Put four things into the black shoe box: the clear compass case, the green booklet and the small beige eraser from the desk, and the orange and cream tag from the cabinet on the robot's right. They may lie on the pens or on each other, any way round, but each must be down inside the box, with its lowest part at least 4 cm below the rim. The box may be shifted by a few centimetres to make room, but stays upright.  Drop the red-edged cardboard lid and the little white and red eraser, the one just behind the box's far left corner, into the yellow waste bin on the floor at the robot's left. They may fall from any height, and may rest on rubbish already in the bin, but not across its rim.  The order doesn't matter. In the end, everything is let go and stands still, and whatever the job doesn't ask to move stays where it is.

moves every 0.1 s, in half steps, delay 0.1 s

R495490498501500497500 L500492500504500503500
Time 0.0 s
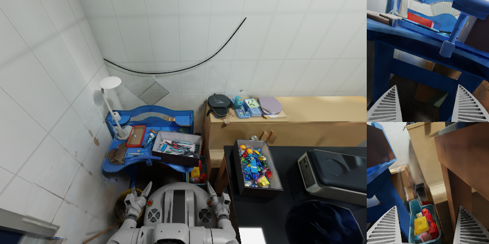C547 R547781356504538592596525485119e504735201 L415780360504537593594468509119e425734196

R490478499503500496500 L503484501507500505500
R482456496507500492486e538454456 L504468500512500509491e455468481
R476440493509500488486e555436442 L506454499516500512491e440462478
R465420490514498483484 L512440498521500518488
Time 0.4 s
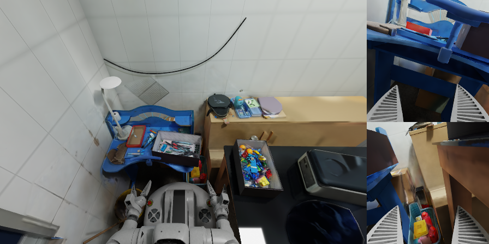C547 R544773355507534594597521485104e508728196 L415772361501529596596472507109e421731194

R465410487516500480491 L511432499525500521492
R474404487518500479491 L508426498528500521487e459478493
R482402487521498480500e545430470 L508426498528498521491e456490499
R492400489524498478500e543446479 L515424499528500521488
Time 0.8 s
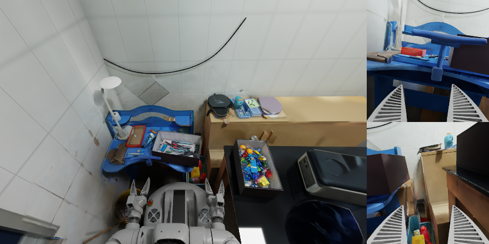C547 R539753353511520597599508487090e515714189 L417757361497510599599487504091e415727193

R494400489526498477500 L512422500528500521492
R497402490527498478500 L509422504528500519488
R500402491527498478500 L507420508528500514492
R502404495525494479500 L502418520526504506489
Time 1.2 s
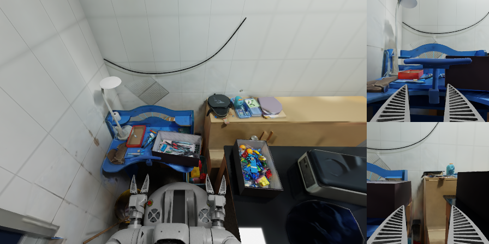C547 R539732352512498599599493488090e521708186 L419741361497490599600499503074e412730195

R501404497523492480500 L498418530523506501493e476550527
R497418504517490486500 L496416546519510489490
R498434508510488490500 L491414558517514481493
R498454508506488494494 L491422555514514481490
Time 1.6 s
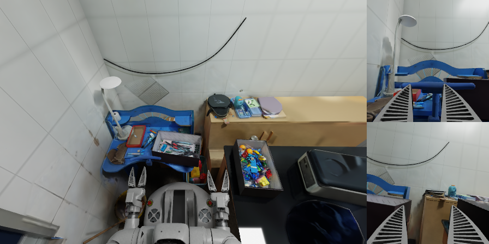C547 R539715352504485599598483494090e523709186 L417726370502477597600492496059e408741201

R499472507503492496494 L493430550513512482494
R501480506503494496500e493518504 L495440544511512483500
R501482506501494497500e491520505 L495440544511512483494
R503484505502496499500 L494438547511512483493
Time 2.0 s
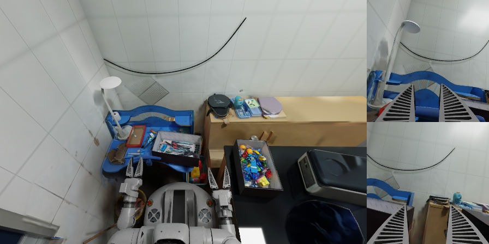C547 R539711354498484599598481499084e527712186 L414714379506470595597479488050e405754213

R501484506502496499500 L496440543512510484500
R499482507501494497500e637482496 L495440541510510485500
R494480510499490498500e662464500 L489446542509510484500
R474492507498486501500 L495464528506506490500
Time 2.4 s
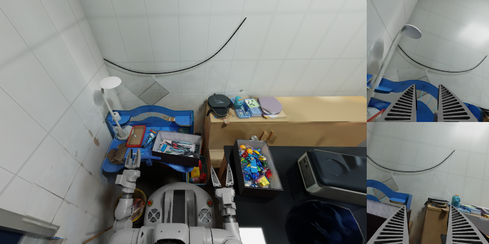C547 R541707355494483598598480502084e540712186 L413703387509462592592469478046e403764225

R485488506499490498494 L496476518504504495494e483514535
R498478508499490498494 L495480516503504494494e482510530
R497474511499488498494 L495488512
R492474511501486497500e521522509 L498496505
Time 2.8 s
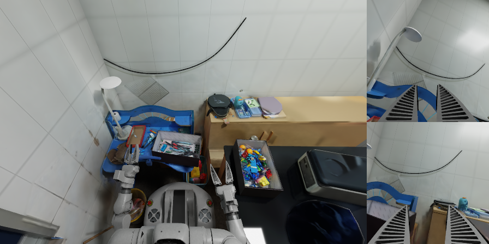C547 R540703357487484598597479510077e553710188 L412699390510460591591466475040e400767232

R495486507499492498500e500528504
R504486507499494498500
R499484507499492498500e512524509
R499486507501492497500e510528510
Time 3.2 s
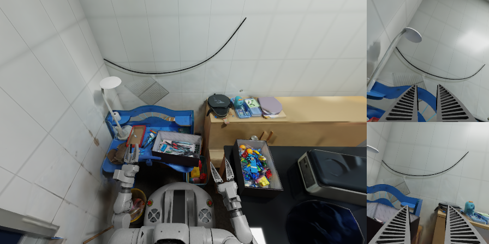C547 R538699358480485597596478517075e557712189 L412698390509460591591466475040e400767233

R503486505
R502492504500498500500
R500494504499496498495 Le487496498
R498494505499494498495 Le486494499
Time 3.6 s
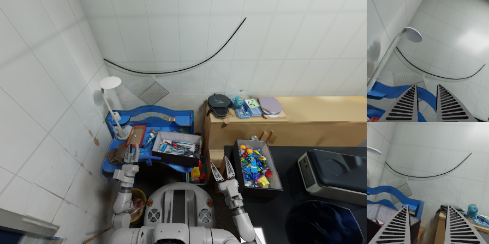C547 R539697359477484596595477519073e559715191 L412699391509460591591466476040e400767233

R498494505e515518510
R500492504499496498500e510518510
R501494502
hold
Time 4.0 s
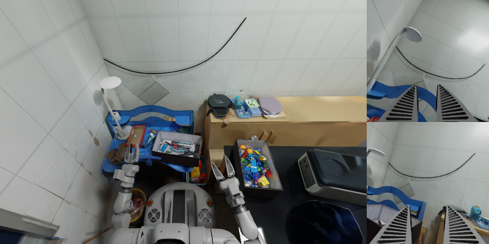C547 R539695360474485595595476522070e562717193 L412699390509460591591466475040e398767233

hold
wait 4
R501496513502502504500 L497502511497502504500
R500492525503506505500 L495502523494502506500
R495486541504510507494 L489500547488506511500
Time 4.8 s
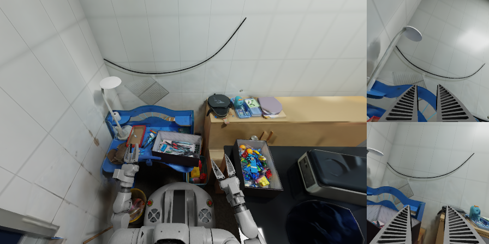C547 R540695363477484596596478519070e566720196 L411699393511462592591466476040e395767236

R489480554507512508494 L486498565484508516500
R483484535505506504500 L495494544491506512500
R480484529505504504500e566512566 L497492545491506512500
R492484539504508507500e579512589 L485498561485508515500
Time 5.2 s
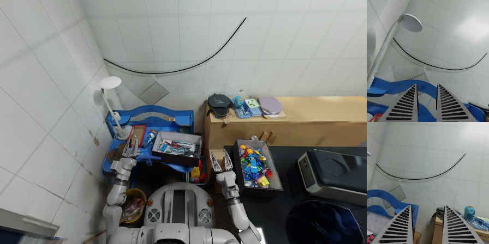C547 R540692371487480597598482509064e580728211 L409700403518472594592470474040e384766249

R484486545504508507500 L485494568485508518500
R487482551507510508492 L486496569481506520500
R484476554508510507492 L484498570478506521500
R482478542506506503500 L486492553485504518500
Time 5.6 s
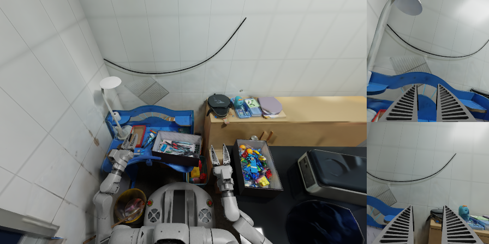C547 R541690381498477597599489500056e594730232 L406703417526490596593477473040e372760266

R485480540504506503500 L487494546482502517500
R499484548501508506500 L492508548473502517500
R498482547501506506500 L493508541469498519500
R500482541500504504500 L493506533470496521500
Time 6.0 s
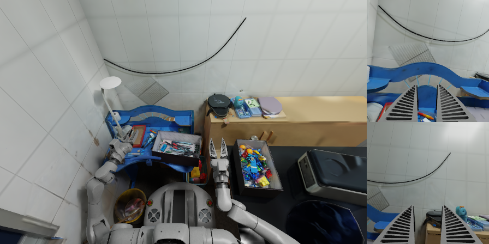C547 R541688391504476597599492494056e601727253 L405706426527511596595482475040e361745282

R504488537497504504500 L493504529472496520500e443366550
R509492534496504505500e495528549 L489502529472494520500e445342533
R518488536496504505495e494532547 L478502530472492520500
R526464536497506504495 L477490529476492518500
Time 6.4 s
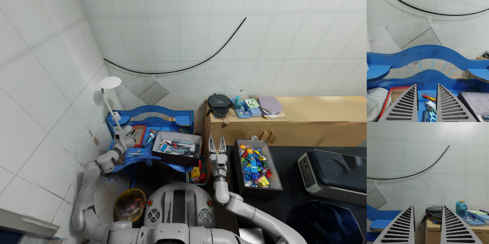C547 R542690398506482598600495493054e602726264 L407714432523538590597489480040e353721293

R537478543490504503500 L479478525483494514500
R542492552483502502500 L480468522488494511500e502400529
R534498541488502502500 L488472516493496508500e502426520
R535498543488502502500e501486527 L483460514497496506500
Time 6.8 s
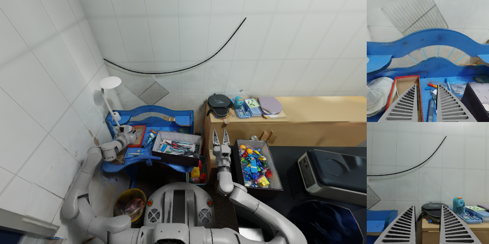C547 R550688407508491599600497491051e603724271 L405716436517551584599494484040e352702301

R540504551481500503500e502478533 L494482510492498507500
R548494554480500502500 L501486511490500508500
R529490532489500501500 L504482507e505460513
R530494534489500501500 L505484504495500503500e505454509
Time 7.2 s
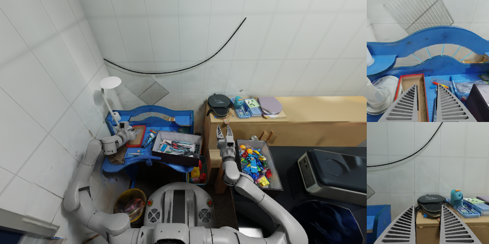C547 R557690417508504600600498492051e603718276 L405718437514559580599497485040e354695307

R538504548481500503500 L495486503491498505500
R534498536487500501500 L497482504493498504500
R524494528490500499500 L502492499490500503500
R524504530488498502500 L502506495487502505500e512444514
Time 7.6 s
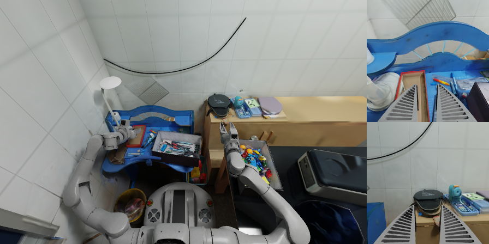C547 R563696424507517598600498493051e604712280 L404720437511566574599498487040e357687311

R525470529494498501500 L497496490487500505500
R526456527496498500500 L498484488486500503500
R520464523496496500500 L495490482484500504500
R521456522497496499500 L497488479486500503500
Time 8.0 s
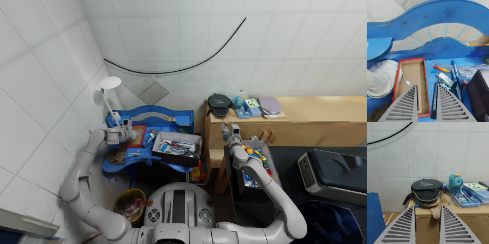C547 R568696430505526596600499495051e603711287 L404727433509577563599499487040e360677313

R520478521493494499500e495496544 L497490474484500504500
R518468520493492499500e486508558 L498500471481502503500
R515486524488488500500 L499500469479502503500
R513488525488486500500 L498514462473500506500e551430522
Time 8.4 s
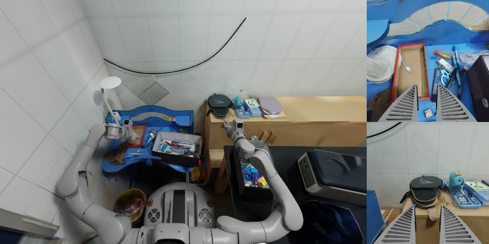C547 R571698435499536593600498502051e601710297 L403732425507587548599499487040e366665316

R520496528483484498500e469492581 L499504469478502505500e554438523
R520508532478480498500e462474589 L505494477483504502500
R510506531479478500500 L506502478483502502500
R512498526483482498500 L501508481486502503500
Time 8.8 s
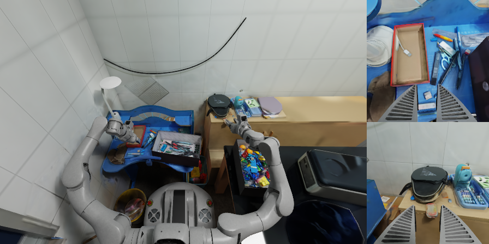C547 R576703441488550586599497515051e596706311 L402737419505594533599499488040e375656320

R510500522484484500500 L501506486490502503500
R508498523484484500500e487434526 L503502489492502502500e562438500
R513490525488486500500 L502500492492502502500e582432503
R512476530496488500500 L504490495493504504500e584440504
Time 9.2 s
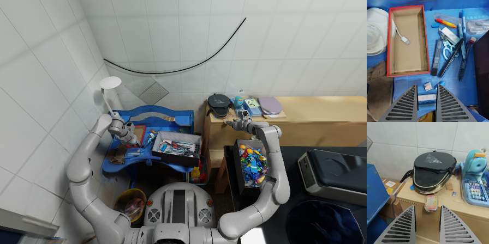C547 R579709445480562576596499527051e591697319 L401743414504597523599498488040e384649323

R502496533496490500500 L508494498495504503500
R498506533497494499500 L507506496495502503500
R495508528499496498500 L501512493495502503500
R494512522e494488506 L502516495
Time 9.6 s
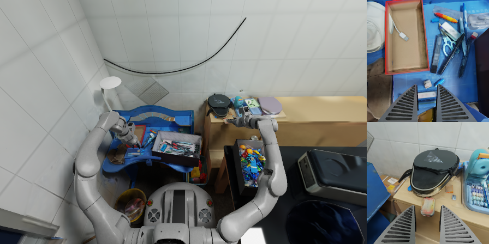C547 R579712450476565572595500531051e588692323 L402744414503598520599499487040e395644325

R494514517e498492501 L503516496496502502500e522496506
R500500516 L502516499e523496508
R501508513 L504506503
R497514511 L503504501
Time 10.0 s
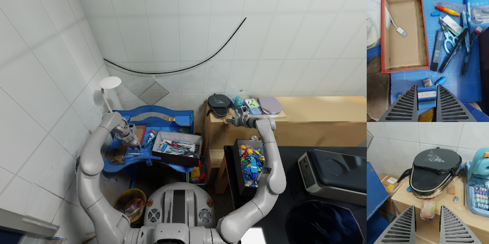C547 R579713453476565572595500532051e588691323 L402747413502598518599500487040e398643326

R495514507 L502504499
R497512506 L502504499e518496504
R496510509e500494500 L500506500e523496505
R497512511e500492500 L506502506
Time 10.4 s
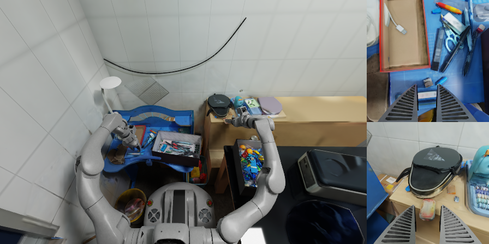C547 R578717453476566571595500532051e588692324 L402749413503598518599500487040e399643326

R501496511 L504502503
R503494505
Le509500504
Le509500504
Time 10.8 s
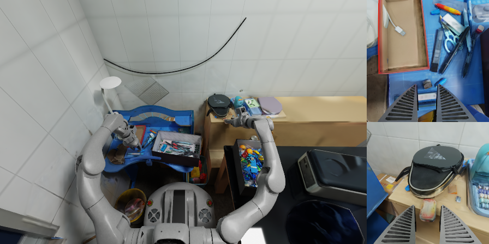C547 R578717454476565572595500532051e588691323 L402750413503598518599500487040e400642326

L503496501
hold
hold
hold
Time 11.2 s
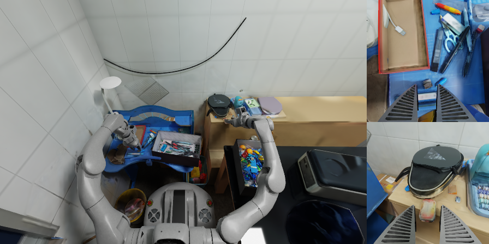C547 R578717455476565572595500532051e588691323 L402750413502598518599500487040e401642326

hold
hold
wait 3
L501502502498496501500
L499502503498492501500
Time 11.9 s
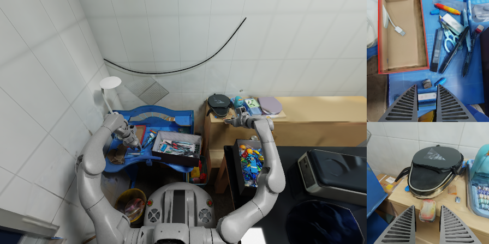C547 R578717455476565572595500532051e588691323 L402749414502598518599500488040e402642326

L499506503500484500500
L500508504500480500500
L500502509500480500500
L500502509500480500500
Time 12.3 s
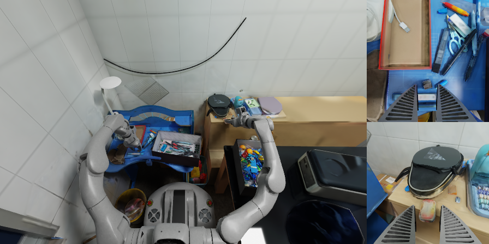C547 R578717455476565572595500532051e588691323 L402751414501599517600499500040e405642327

L499506510501486502500
L500508509501492502500e482506501
L502508504e470508498
L501514497
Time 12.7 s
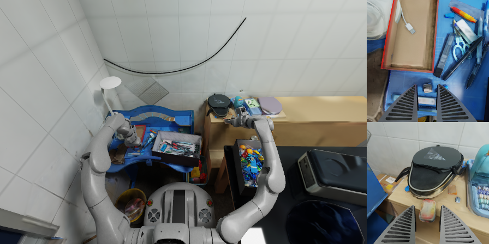C547 R578717455476565572595500532051e588691323 L402752415498598518600501507040e406643328

L501516497
L504512498
L502510499e479506500
L500508500e477508499
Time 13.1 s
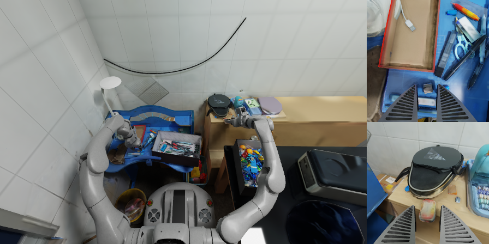C547 R578717455476565572595500532051e588691323 L402753415499598518600500507040e403644328

L496512497
L496512497
L500500500
hold
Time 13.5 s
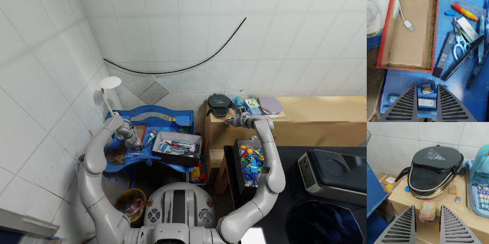C547 R578717455476565572595500532051e588691323 L402754415499598518600500507040e401645328

hold
L500504496
L500502496
hold
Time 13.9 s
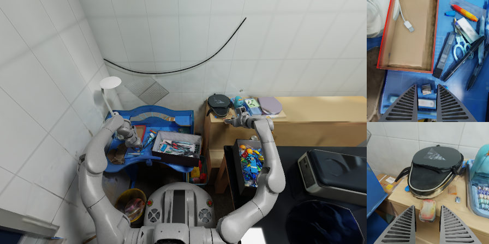C547 R578717455476565572595500532051e588691323 L403754415499598518600500507040e401645328

L499502498500500500495
L499502498500500500495
L497500499500500500490
L497500499500500500490
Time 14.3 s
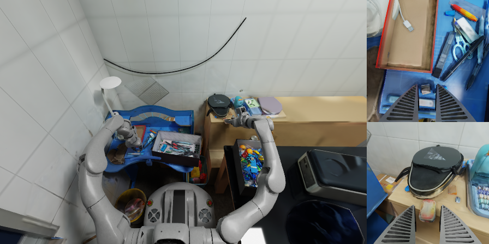C547 R578717455476565572595500532051e588691323 L403754415500598518600499507031e401645328

L495500498500500500490
L495500498501500502490
L496500500501502502490
L494502501501500502491
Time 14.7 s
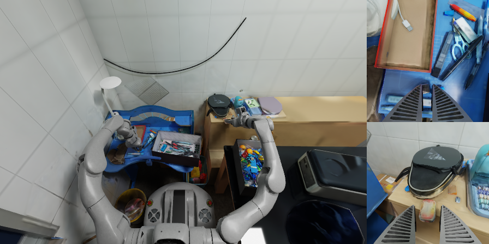C547 R578717455476565572595500532051e588691323 L403754415500598518600499507015e401644328

L496502500500500500493
L501500502500500500495
L503498501500500500495
hold
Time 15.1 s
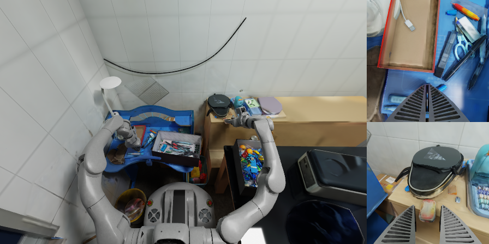C547 R578717455476565572595500532051e588691323 L402754415499598518600500507000e400644328

hold
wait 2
L501486502
L500474504502502499500
L499454507504508500500
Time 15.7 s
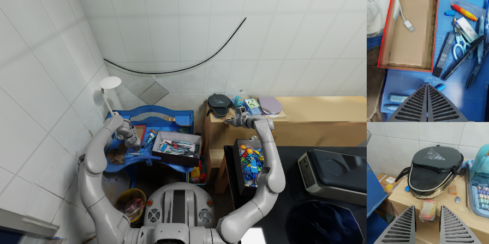C547 R578717455476565572595500532051e588691323 L402752415499598518600500507000e401644327

L502438508506514499500
L503430510507516501500
L502430508509516500500
L503446505506512499500
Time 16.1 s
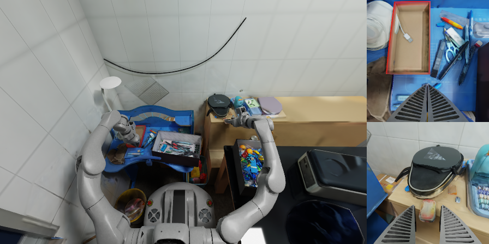C547 R578717455476565572595500532051e588691323 L403739417501597523600500495000e400642325

L499462503504508498500
L498482501
L498492501
hold
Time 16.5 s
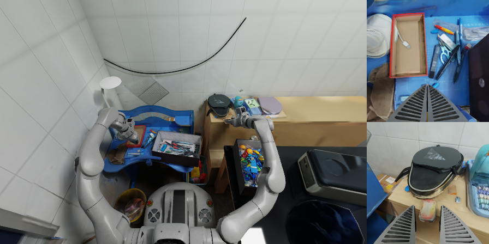C547 R578717455476565572595500532051e588691323 L404734417503597524600499491000e400640324

hold
hold
hold
hold
hold
